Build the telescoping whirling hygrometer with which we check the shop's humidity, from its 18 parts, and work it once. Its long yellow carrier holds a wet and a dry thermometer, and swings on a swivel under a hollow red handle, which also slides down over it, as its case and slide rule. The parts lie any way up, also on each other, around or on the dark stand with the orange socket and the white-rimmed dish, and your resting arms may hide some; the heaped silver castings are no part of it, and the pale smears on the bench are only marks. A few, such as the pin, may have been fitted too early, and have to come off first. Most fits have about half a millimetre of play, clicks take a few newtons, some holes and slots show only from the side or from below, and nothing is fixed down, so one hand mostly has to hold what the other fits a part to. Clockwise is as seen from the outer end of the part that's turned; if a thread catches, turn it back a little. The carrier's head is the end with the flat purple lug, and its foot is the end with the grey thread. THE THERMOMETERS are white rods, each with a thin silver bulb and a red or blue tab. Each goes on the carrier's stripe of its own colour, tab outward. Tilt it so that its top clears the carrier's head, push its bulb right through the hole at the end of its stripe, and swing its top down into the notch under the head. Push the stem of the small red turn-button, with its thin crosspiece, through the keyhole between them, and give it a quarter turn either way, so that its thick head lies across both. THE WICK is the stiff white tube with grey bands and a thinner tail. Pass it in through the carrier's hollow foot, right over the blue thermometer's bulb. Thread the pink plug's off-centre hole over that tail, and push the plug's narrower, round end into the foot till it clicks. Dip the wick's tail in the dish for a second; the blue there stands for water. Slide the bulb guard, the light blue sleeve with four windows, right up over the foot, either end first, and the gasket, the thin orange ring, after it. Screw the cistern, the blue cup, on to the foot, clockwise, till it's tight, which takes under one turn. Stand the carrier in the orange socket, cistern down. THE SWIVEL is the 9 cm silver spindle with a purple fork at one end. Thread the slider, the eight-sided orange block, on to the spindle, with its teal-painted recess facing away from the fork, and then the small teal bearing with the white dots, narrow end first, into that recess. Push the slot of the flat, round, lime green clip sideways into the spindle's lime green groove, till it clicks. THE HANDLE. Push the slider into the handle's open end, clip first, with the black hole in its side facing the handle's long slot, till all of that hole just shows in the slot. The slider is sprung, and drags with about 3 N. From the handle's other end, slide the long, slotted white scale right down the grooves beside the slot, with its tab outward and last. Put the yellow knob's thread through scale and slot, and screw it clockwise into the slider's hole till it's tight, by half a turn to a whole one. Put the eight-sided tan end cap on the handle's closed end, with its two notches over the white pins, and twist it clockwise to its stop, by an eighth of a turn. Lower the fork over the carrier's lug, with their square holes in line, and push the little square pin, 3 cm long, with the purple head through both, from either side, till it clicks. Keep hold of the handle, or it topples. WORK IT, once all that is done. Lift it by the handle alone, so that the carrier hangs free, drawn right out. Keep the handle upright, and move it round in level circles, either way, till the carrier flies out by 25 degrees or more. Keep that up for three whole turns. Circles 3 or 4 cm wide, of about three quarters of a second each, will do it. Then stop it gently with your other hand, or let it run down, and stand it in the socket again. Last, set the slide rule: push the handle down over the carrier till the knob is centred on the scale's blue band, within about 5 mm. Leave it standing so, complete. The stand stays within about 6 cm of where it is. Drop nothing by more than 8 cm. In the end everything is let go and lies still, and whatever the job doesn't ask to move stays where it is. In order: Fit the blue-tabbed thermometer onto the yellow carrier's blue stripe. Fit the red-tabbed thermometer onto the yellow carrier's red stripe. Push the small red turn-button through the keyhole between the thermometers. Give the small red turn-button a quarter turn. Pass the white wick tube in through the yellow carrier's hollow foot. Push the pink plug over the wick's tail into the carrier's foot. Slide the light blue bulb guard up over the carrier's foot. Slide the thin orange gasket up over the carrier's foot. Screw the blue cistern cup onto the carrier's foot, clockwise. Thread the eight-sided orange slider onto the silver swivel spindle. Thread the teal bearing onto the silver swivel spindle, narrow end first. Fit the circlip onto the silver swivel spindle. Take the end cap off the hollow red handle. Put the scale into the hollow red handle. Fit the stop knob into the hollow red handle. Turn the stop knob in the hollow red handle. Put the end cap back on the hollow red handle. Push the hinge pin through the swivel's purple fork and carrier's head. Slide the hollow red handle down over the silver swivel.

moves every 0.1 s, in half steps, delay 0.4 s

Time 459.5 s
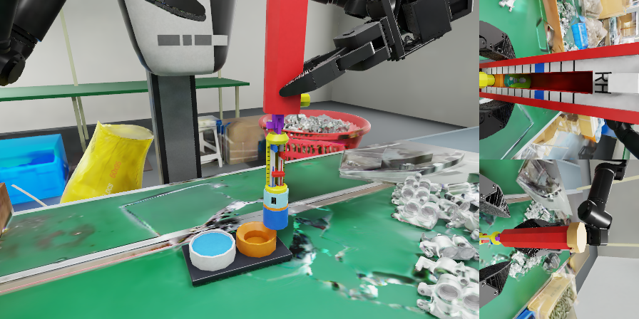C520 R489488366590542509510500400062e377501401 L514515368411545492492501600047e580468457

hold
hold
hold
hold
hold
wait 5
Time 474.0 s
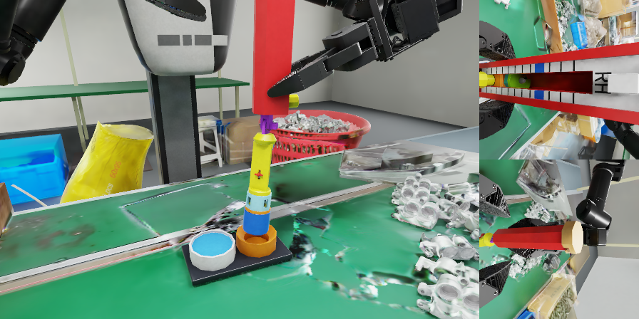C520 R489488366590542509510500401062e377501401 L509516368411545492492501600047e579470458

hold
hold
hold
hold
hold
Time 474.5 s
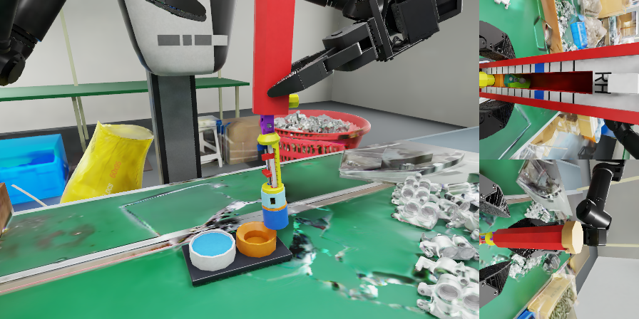C520 R489488366590542509510500401062e377501401 L509516368411545492492501600047e579470458

hold
hold
hold
hold
hold
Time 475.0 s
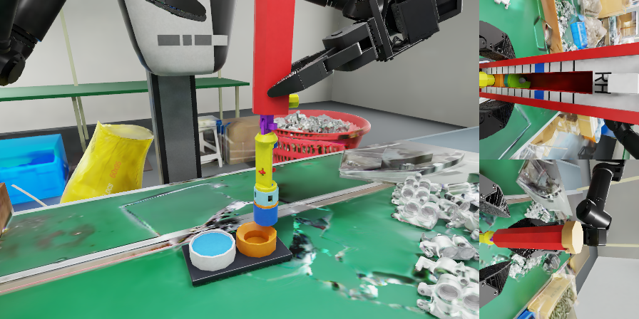C520 R489488366590542509510500401062e377501401 L509516368411545492492501600047e579471457

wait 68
L489512499501500498490
L479524498
L475534501502502496490
L482536504
L490524502
L497522501
L498520499
L499522502
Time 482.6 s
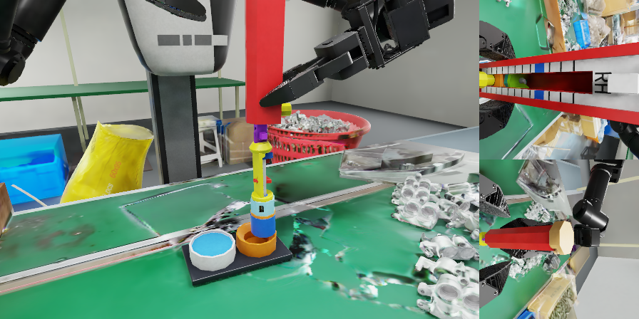C520 R489488366590542509510500401063e377501401 L505521368412547493492500600047e578472456

L499512502
L499512502
L500512500
L500514500
L500514500
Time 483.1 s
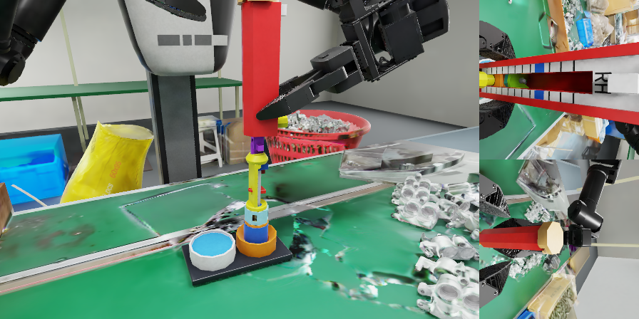C520 R489488366590542509510500401063e377501401 L505525368412547493492500600047e576474455

L499514502
L499510502
L499506502
L499504502
L501504503
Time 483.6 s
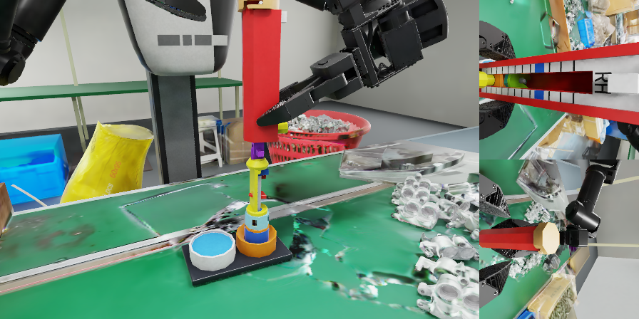C520 R489488366590542509510500401063e377501401 L505527368412547493492500600047e576475455

L501504503
L501504503
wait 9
L500504500
L500510500
L500514500
L500516500
L500518500
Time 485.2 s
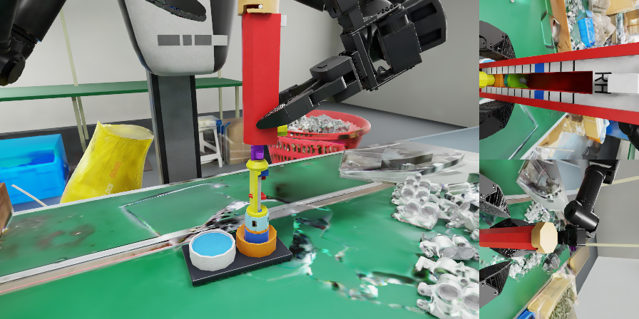C520 R489488366590542509510500401063e377501401 L505528368412547493492500600047e576475455

L500520500
L499520502
L501520503
L501516503
L502518501
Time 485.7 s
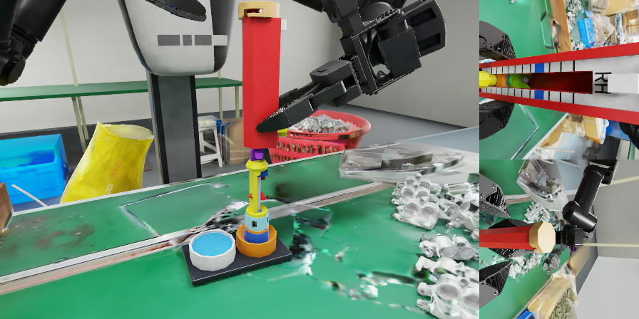C520 R489488366590542509510500401063e377501401 L505530368412546493492501600047e575477455

L502518501
L501520503
L499520502
L499520502
L501520503
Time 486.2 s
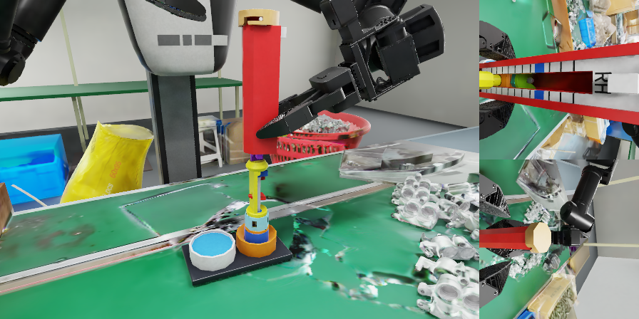C520 R489488366590542509510500401063e377501401 L505532368412546493492501600047e574478454

L501520503
L500520504
L500516504
L501518503
L499518502
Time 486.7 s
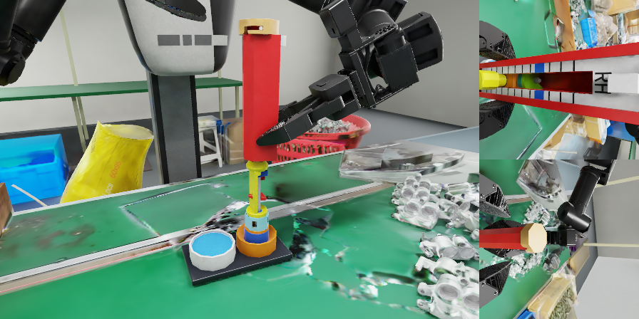C520 R489488366590542509510500401063e377501401 L505535368412546493492501600047e573479454

L499520502
L501520503
L501520503
L501518503
L500520504
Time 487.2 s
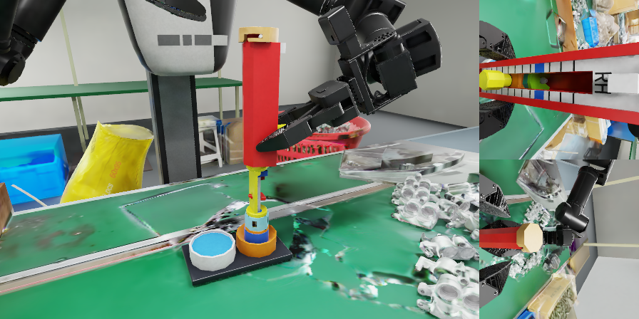C520 R489488366590542509510500401063e377501401 L505538368412546493492501600047e572480453

L502522505
L501518503
L499518502
L499518502
L500520504
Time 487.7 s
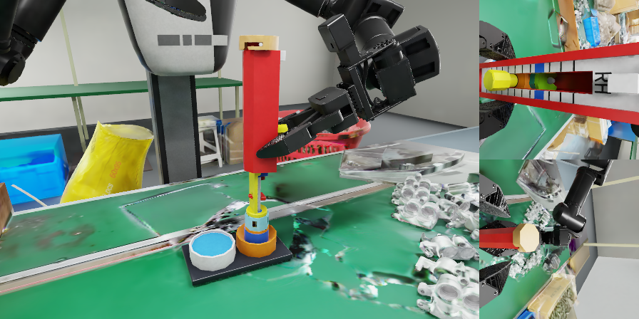C520 R489488366590542509510500401063e377501401 L505541368412546493492501600047e571482453

L501520503
L501520503
L500518504
L500520504
L500520504
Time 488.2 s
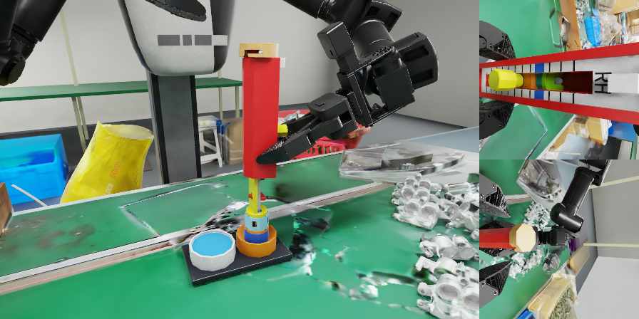C520 R489488366590542509510500401063e377501401 L505543368412546492492501600047e570483452

L501518503
L501518503
L501518503
L500518504
L500520504
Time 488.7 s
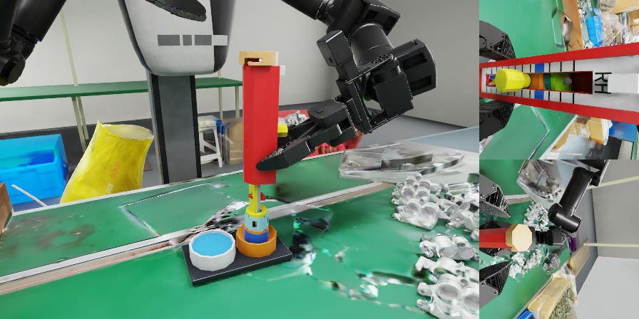C520 R489488366590542509510500401063e377501401 L505546368412546493492501600047e569484452

L498520504
L498520504
L501518503
L501518503
L500516504
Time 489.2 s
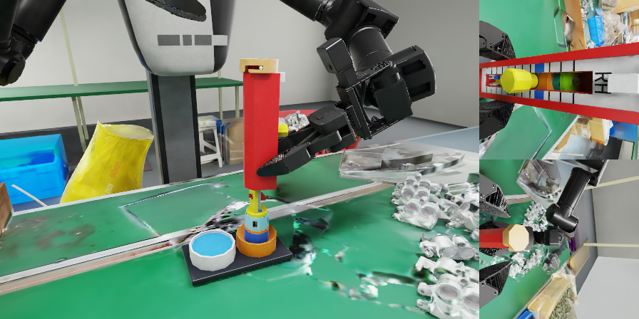C520 R489488366590542509510500401063e377501401 L505549368412546492492501600047e567485451

L498512504
L501510503
L501508503
L500508504
L500508504
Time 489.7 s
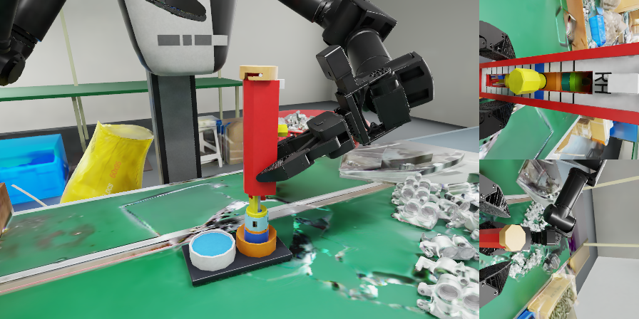C520 R489488366590542509510500401063e377501401 L505551368412546492492501600047e566486450

L500506504
L501504503
L499504502
hold
hold
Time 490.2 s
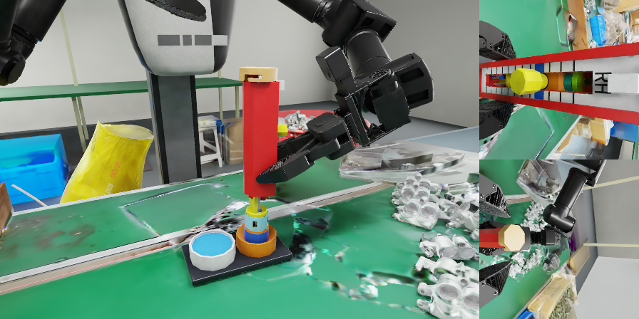C520 R489488366590542509510500401063e377501401 L505552368412546493492501600047e566487450

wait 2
L500500500501500498520
L500500500501500498520
L501496498498500499517
L503494495497500501507
L501494498
hold
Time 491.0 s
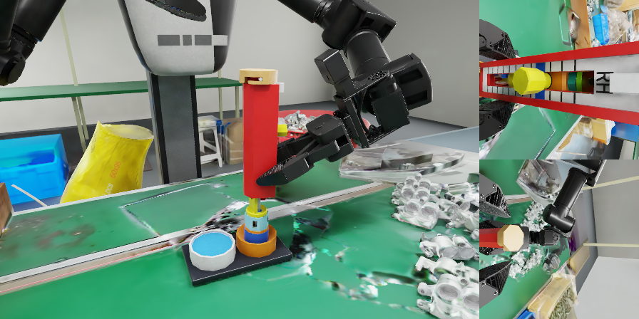C520 R489488366590542509510500401063e377501401 L504553369412547494493499600059e566487450

hold
hold
L518488500
L535478502
L551468501
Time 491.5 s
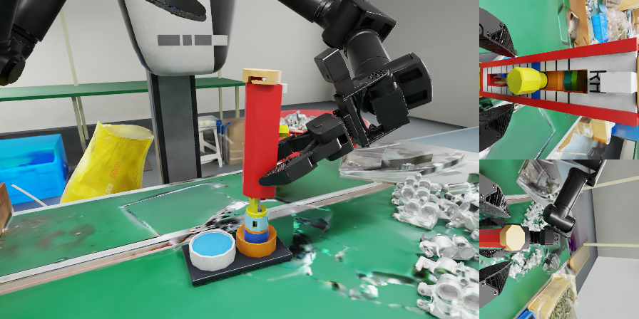C520 R489488366590542509510500401063e377501401 L505552368412547493493500600066e566486450

L555464503
L558462505
L558462505
L559462503
L559462503
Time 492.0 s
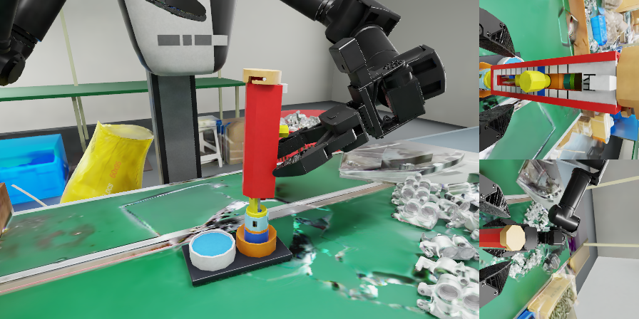C520 R489488366590542509510500401063e377501401 L513547369412547494493500600066e569484452

L562464502
L562464502
L538478501
L513492500
hold
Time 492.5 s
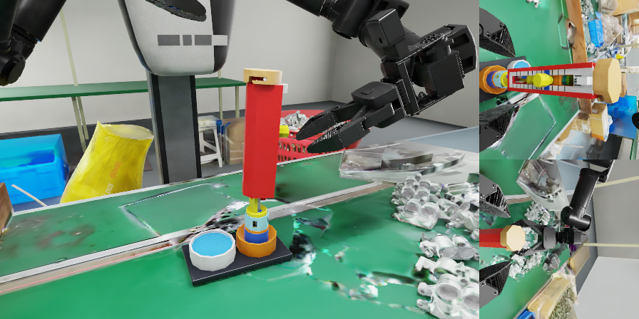C520 R489488366590542509510500401063e377501401 L526538370412547494493500600066e573480454

hold
hold
hold
hold
hold
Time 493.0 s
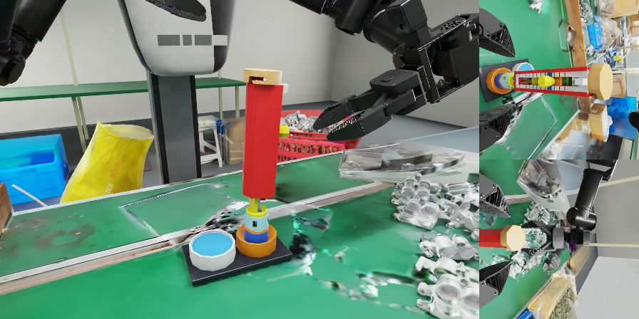C520 R489488366590542509510500401063e377501401 L532534370412547493492500600066e574478454

hold
hold
hold
hold
hold
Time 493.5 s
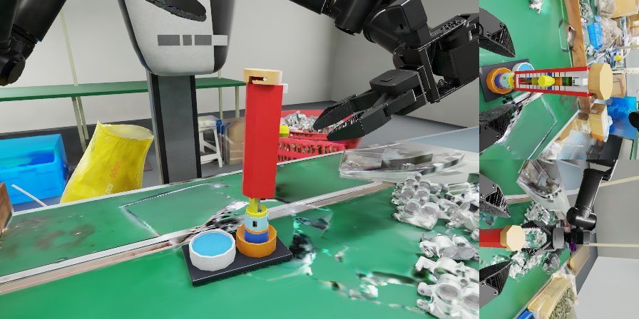C520 R489488366590542509510500401063e377501401 L532534370412547493492500600066e574478454

hold
hold
hold
hold
hold
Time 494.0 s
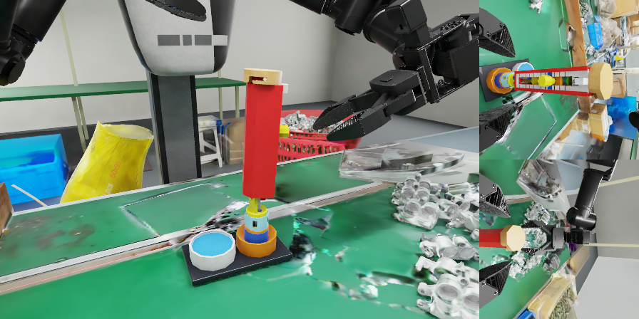C520 R489488366590542509510500401063e377501401 L532534370412547493492500600066e574478454

done
